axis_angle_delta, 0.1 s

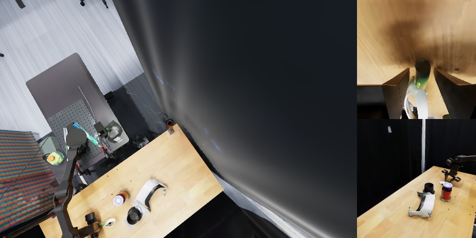R 523 -125 18, 24 21 -95, -96 18 -20, 41. Camera 369 606 1264, -15 9 -98, 53 85 0

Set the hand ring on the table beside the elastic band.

position: -0.7 -0.4 2.3; rotation: -0.73 -0.32 -0.61 0.8; gripper: 4.2
